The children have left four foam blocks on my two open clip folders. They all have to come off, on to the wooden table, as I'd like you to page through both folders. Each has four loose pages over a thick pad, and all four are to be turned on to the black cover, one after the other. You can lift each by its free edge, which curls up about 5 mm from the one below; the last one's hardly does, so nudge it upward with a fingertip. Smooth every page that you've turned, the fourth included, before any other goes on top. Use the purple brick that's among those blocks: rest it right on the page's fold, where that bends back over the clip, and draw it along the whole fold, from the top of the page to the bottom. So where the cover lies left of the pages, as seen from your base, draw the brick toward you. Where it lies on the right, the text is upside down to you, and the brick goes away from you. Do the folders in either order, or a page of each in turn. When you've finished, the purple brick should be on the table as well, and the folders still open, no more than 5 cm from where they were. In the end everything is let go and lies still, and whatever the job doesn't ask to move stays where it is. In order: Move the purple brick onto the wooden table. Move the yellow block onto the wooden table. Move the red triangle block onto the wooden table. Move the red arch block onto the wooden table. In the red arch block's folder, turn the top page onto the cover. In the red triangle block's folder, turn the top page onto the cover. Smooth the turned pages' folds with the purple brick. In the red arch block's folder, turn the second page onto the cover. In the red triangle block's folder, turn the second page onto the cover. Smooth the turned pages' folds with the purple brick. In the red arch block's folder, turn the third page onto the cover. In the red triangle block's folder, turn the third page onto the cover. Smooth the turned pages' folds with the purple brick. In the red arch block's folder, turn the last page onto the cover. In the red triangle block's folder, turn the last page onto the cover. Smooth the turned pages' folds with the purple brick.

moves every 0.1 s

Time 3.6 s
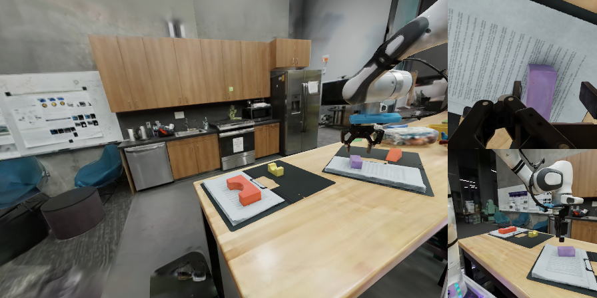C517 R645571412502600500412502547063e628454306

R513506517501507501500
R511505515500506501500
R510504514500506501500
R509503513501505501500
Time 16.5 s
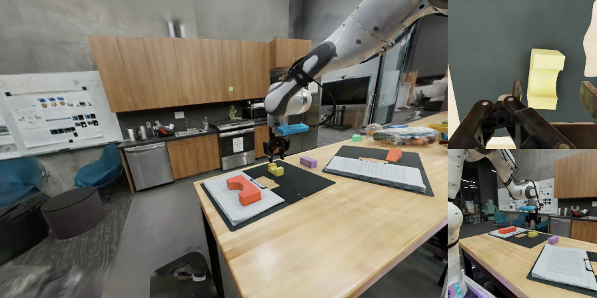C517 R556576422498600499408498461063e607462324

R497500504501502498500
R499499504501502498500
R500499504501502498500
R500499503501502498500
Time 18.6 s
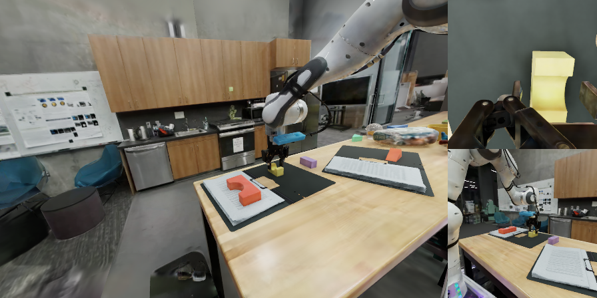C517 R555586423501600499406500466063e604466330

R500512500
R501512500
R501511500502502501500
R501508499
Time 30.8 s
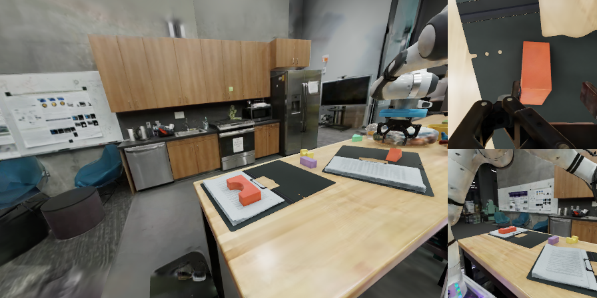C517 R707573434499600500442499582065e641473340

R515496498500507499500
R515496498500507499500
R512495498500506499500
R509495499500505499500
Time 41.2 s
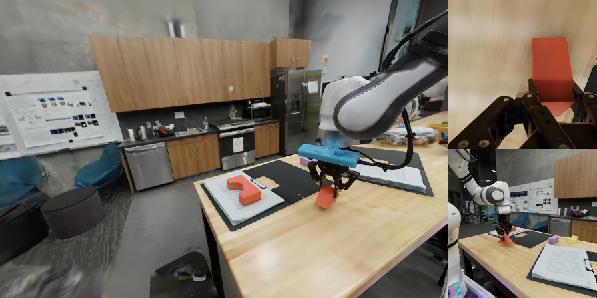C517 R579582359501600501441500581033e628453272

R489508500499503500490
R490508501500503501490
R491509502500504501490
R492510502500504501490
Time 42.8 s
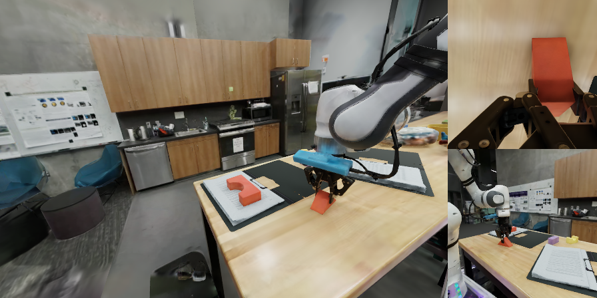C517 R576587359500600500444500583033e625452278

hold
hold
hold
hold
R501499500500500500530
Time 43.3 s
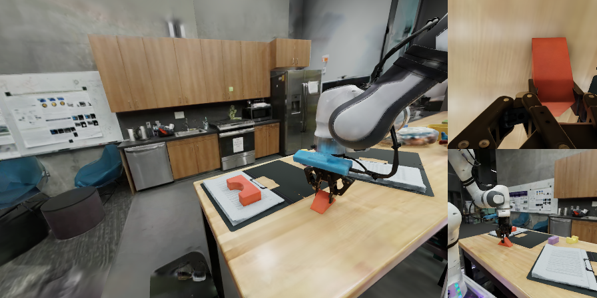C517 R576587360500600500444500583033e625452278

R501499500500500500530
R500476500500499500530
R500453500500499500522
R489444503500492500514
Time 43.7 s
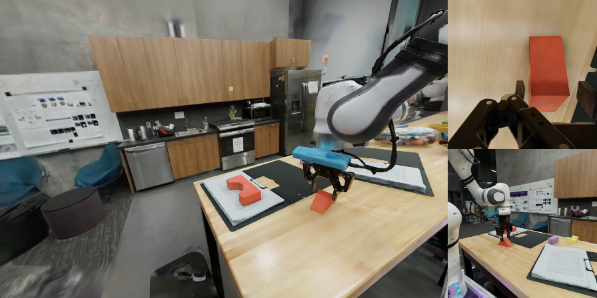C517 R575582361501600500444500583060e627452276

R478442506500485500505
R469459508500478500500
R465478509499474500500
R463493511497472499500
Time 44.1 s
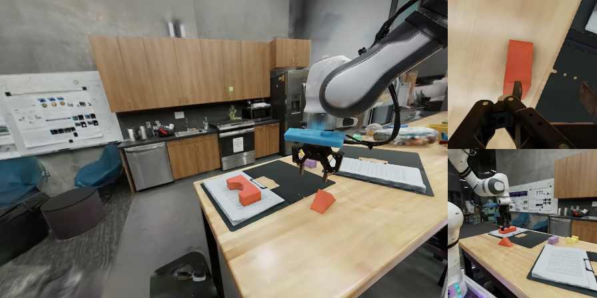C517 R566569364499600504430497571063e629453274

R462502513496471498500
R459505515496471498500
R457506516496471498500
R456505517497471499500
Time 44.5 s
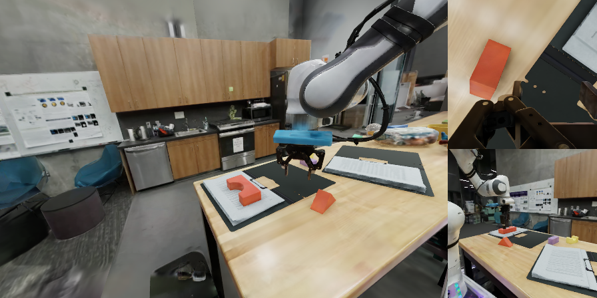C517 R555569368500600502413499550063e624452284

R455505517498471499500
R455504517498471499500
R454504517498471500500
R454504517498470500500
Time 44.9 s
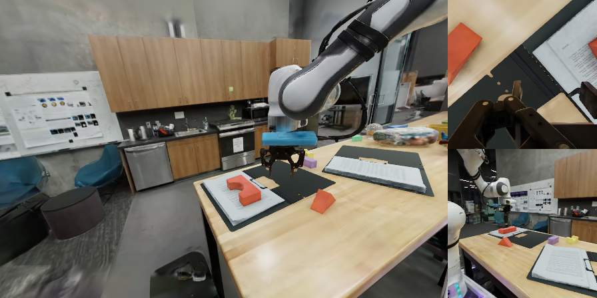C517 R542570373500600502403499525063e617452294

R454503518498470500500
R454503518498470499500
R454503517498471499500
R467503511498478499500
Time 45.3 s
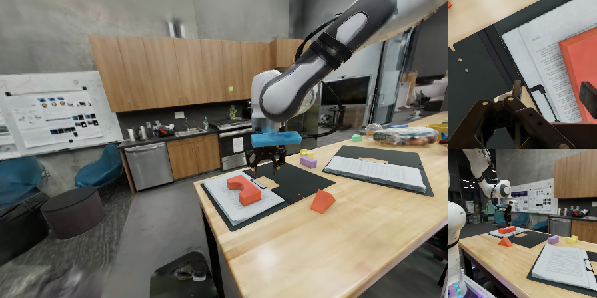C517 R530571378499600503400499499063e610454303

R470502509497480499500
R474501508497481498500
R475500507497481498500
R480499504498485499500
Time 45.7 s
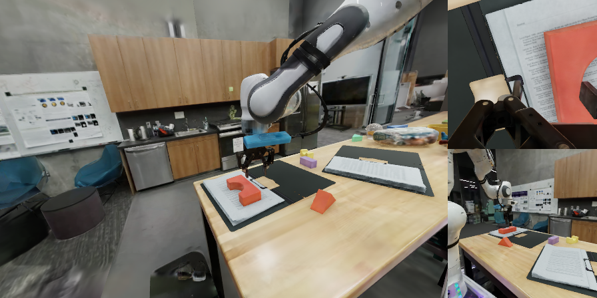C517 R522572382499600502401500484063e605457309

R482501503498487499500
R485502502498488499500
R487502501498489499500
R488502500497489499500
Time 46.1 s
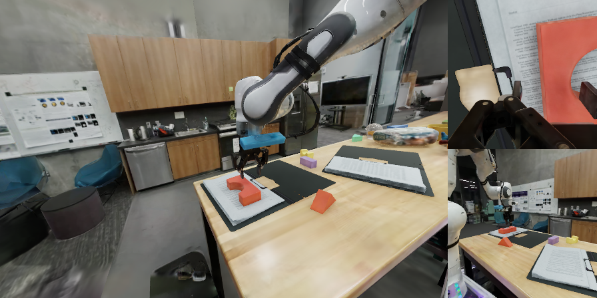C517 R518573383499600503403500475063e602458312

R489502500497490499500
R489502500498490499500
R489502500498490499500
R491501499498491499500
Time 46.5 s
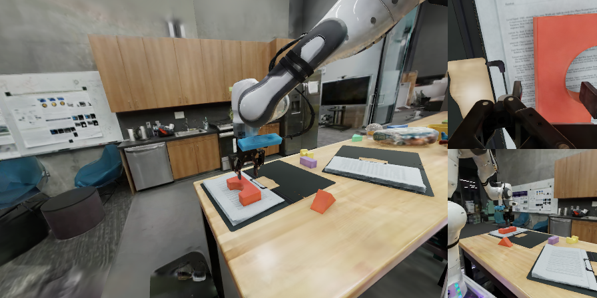C517 R516574384499600502405500469063e601459314

R493500498498493499500
R496499497498495499500
R498498496498496499500
R498497496498496499500
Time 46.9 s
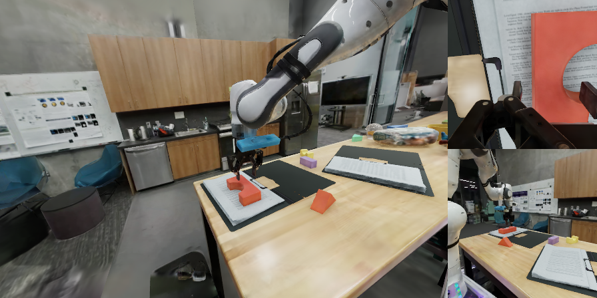C517 R515575385499600502405500467063e600460315

R499497496498496499500
R499497497498497499500
R499499498
hold
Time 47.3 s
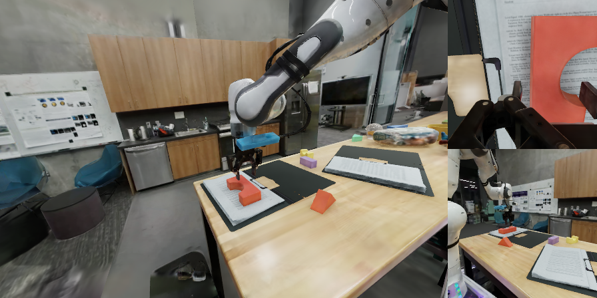C517 R514574384501600501406501465063e600460315

hold
hold
R500510500
R500518500
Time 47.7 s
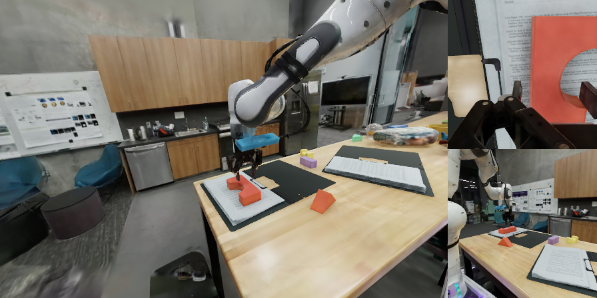C517 R514575384501600500407501464063e599461316

R499523500500499501500
R498519501
R498517502
R499515503
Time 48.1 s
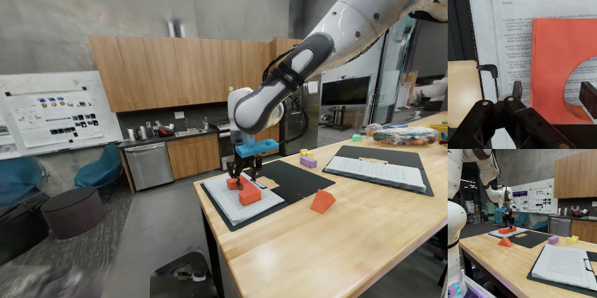C517 R514581383502600498407501464063e597462318

R499513503
R500513503502500502500
R500512503503500502500
R501512503503500502500
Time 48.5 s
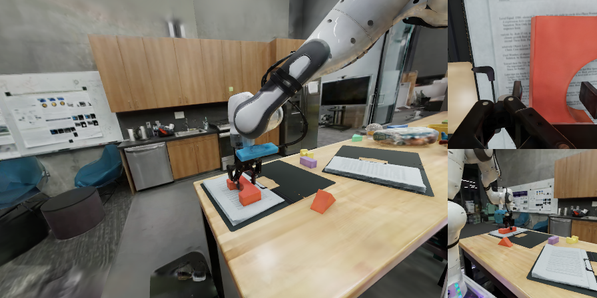C517 R514584383501600498407500464063e596463320

R501512503503499501500
R502510502503499501500
R502507502503499501500
R502504502503500501500
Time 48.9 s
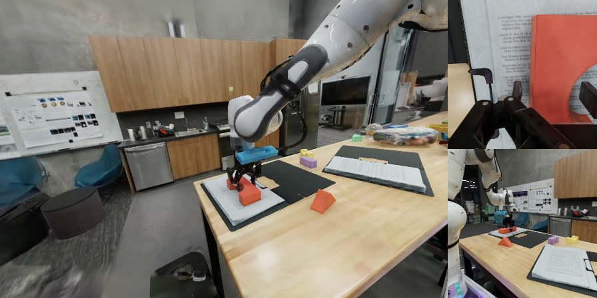C517 R514586383501600498407500463063e596464321

R502502503503500502500
R502502503503500502500
R502502503503500502500
R503502501
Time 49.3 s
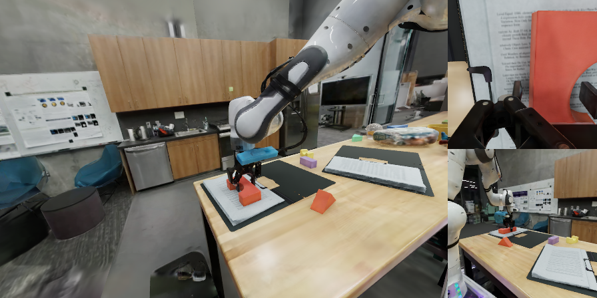C517 R513587384500600499407500463063e596464321

R503500500
R503499499
R502497499
R502496499
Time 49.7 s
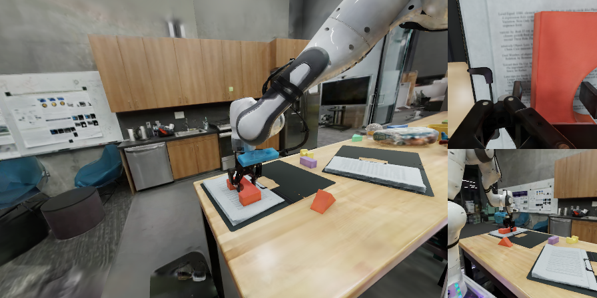C517 R514588384500600500407500463063e596464321

R501496499
R501498499
hold
hold
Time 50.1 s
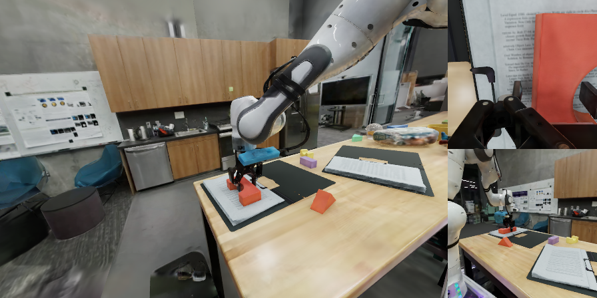C517 R514587384499600500407500463063e596463320

hold
hold
R499500500500500499460
R499500500500500499460
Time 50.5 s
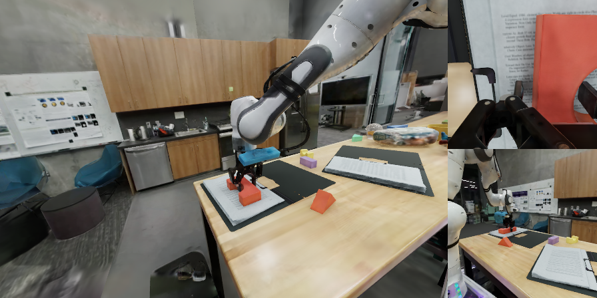C517 R514587384500600500407500463055e596463320

R499500500500500499460
R499500500500501500460
R499476498500501500460
R499453495500501500465
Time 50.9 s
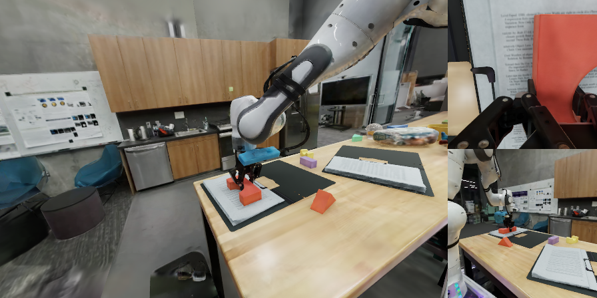C517 R514585384500600501407500463035e597463319

R501452480500501499465
R502460465499501500466
R503474451
R505488458
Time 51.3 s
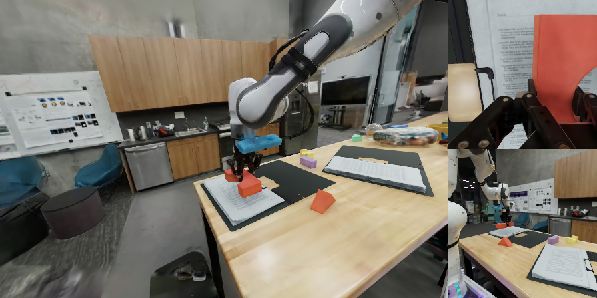C517 R513574377500600502407501462034e601458312

R508498457
R509502455
R508504451
R506502459
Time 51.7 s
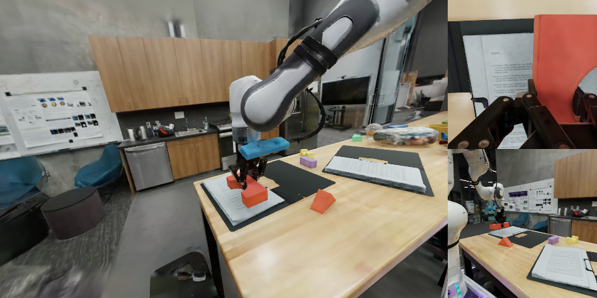C517 R515575365502600501407502462034e604456306

R505501459
R504500457
R504501452500502502490
R503501461
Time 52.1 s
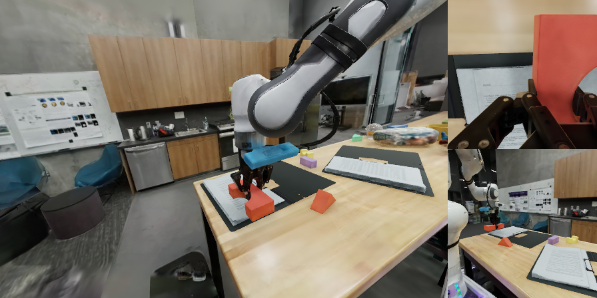C517 R516576353502600501407502462034e606454300

R504501460
R504501459500502502490
R505502454499502503490
R503501462499502503490
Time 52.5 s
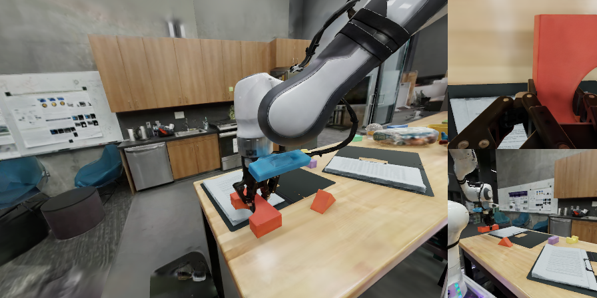C517 R517577341502600500407502463034e609453295

R504501461500502502490
R504501459
R503503455
R502502462
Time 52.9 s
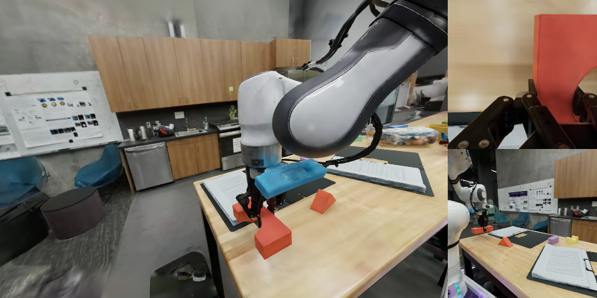C517 R518578329502600500407502463034e612452291

R502509470500501503490
R502514479500502503490
R502518484499502502490
R501519486
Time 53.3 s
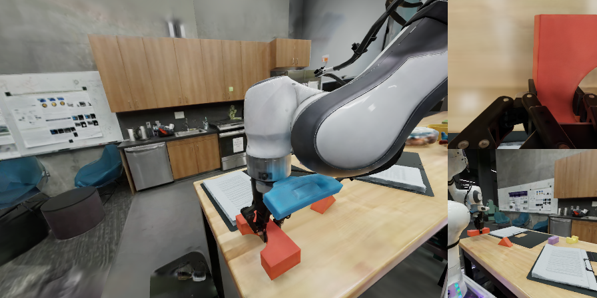C517 R520582323502600501407502463034e613452289

R498517487
R495515488
R494511491
R494510494
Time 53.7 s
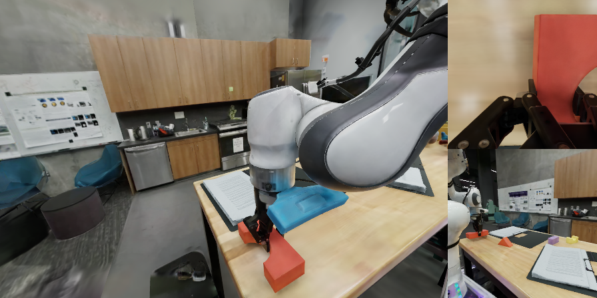C517 R521586320502600501407502464034e611452290

R494510496
R495511497
R495512497
R495511498
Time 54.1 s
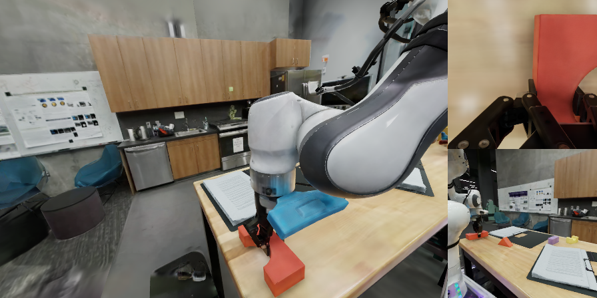C517 R521588320501600500407501464034e610453291

R495508498
R495505499
R495503499
R495502499
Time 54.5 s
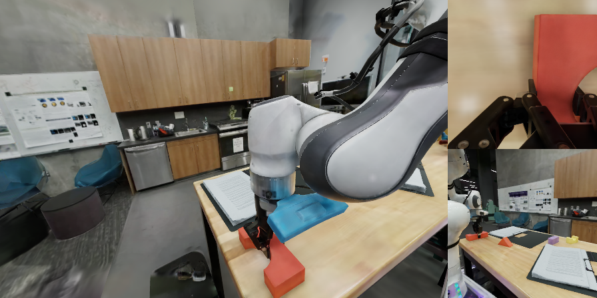C517 R520589319501600500407501464034e609453292

R495502499
R496502500
R497502501
R498501502
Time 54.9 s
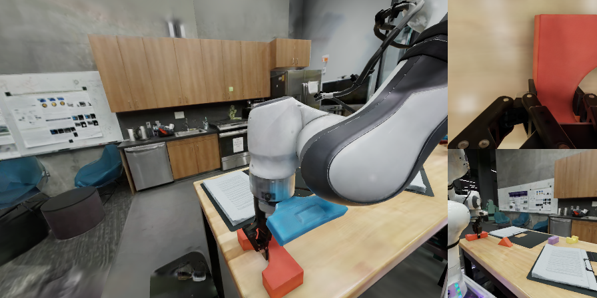C517 R520590319500600500407500464034e609453292

R499500502
hold
hold
hold
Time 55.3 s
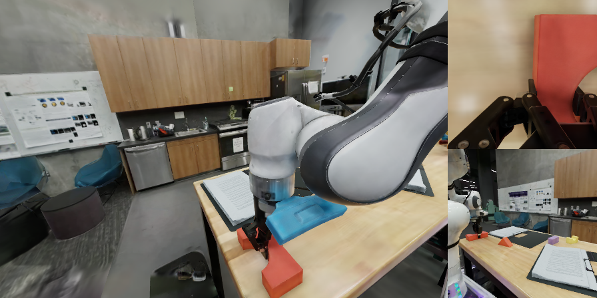C517 R520590319500600500406500465034e609453292

hold
R499500500500500500514
R499499500500500500512
R499477500500500500512
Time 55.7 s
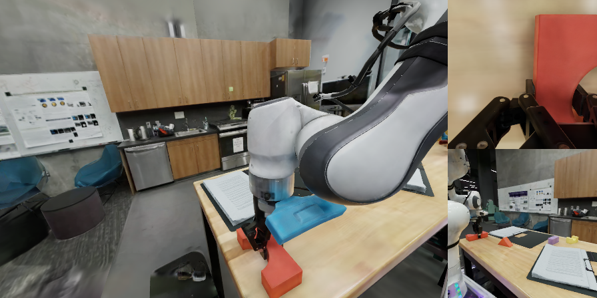C517 R519590319500600500406500465043e609453292

R499454501500500500506
R492442513502499495500
R485437524504498490500
R479453533505497487500
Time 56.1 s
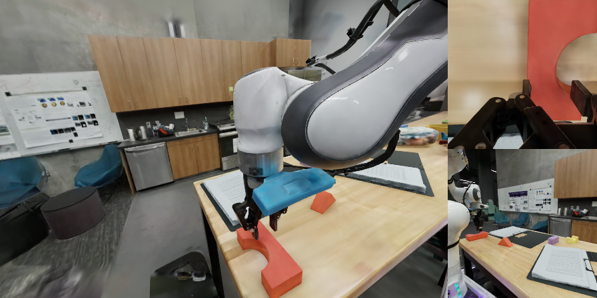C517 R516576324505600504407506464045e611453290

R475473537505498485500
R472492537505499484500
R477503525502500488500
R475506524501500487500
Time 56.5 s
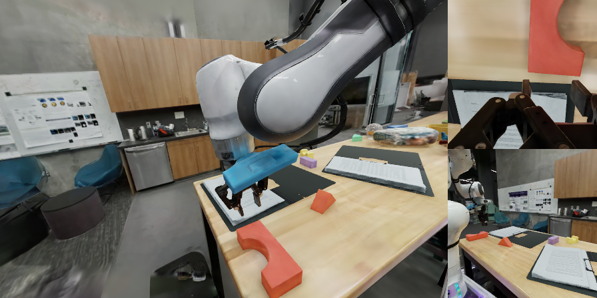C517 R509570335517598511409520463045e603455298

R474504527502500486500
R470499531503499484500
R475499522502500488500
R473500521502500488500
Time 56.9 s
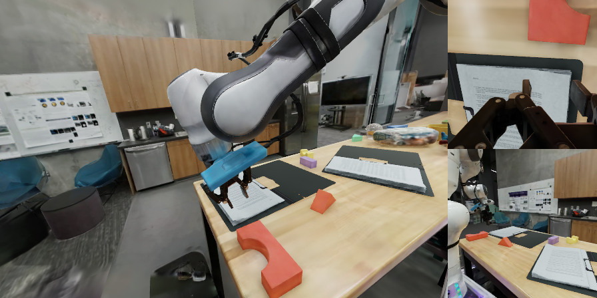C517 R503571345529595515413532464045e591461308

R472500523503499487500
R470497528504499485500
R475498520503500488500
R473500522503500487500
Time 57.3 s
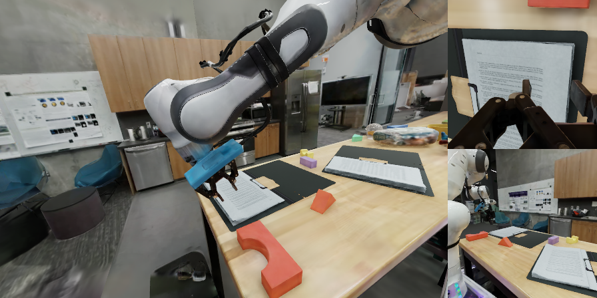C517 R496570354539590520417544465045e580470315

R472501525504499486500
R468499529505499484500
R473500519502498488500
R477514516501498489500
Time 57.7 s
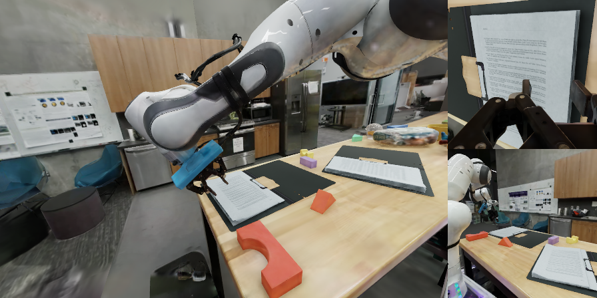C517 R490570363549584525422555469045e569482319

R483523514500497490500
R487526514500497490500
R490519507499497493500
R493516501499496495500
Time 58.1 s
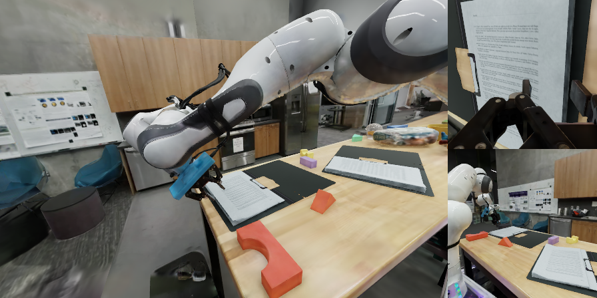C517 R487579368554580526425560471045e562492321

R496512497498496496500
R499509495498496497500
R499508495498496497500
R499508495499496498500
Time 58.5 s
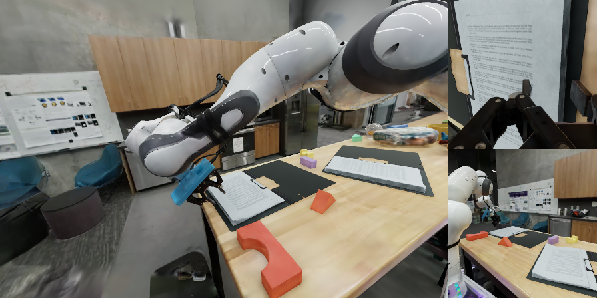C517 R488583368556579525426561471045e560495321

R498508496499496498500
R497506496499496499500
R499504496499496499500
R500502497499496499500
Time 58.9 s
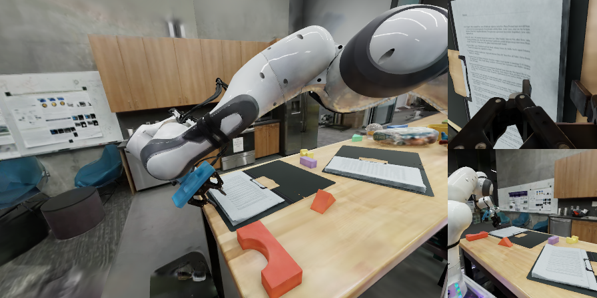C517 R488585369556579525427561471045e560495322

R501500497499496499500
R502500497499496499500
R502500497499495499500
R503500496499495499500
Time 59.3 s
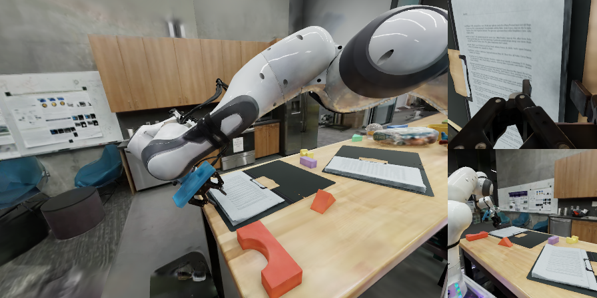C517 R489585369556579525427562471045e560496322

R503500496499495499500
R503499496499496499500
R502498496499496499500
R502497495499496500500
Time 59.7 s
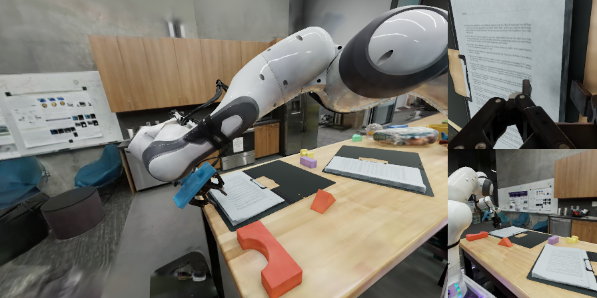C517 R489586369557579525427562471045e560495322

R501497495499496500500
R502497495499496500500
R503496495499496499500
R503496496499497499500
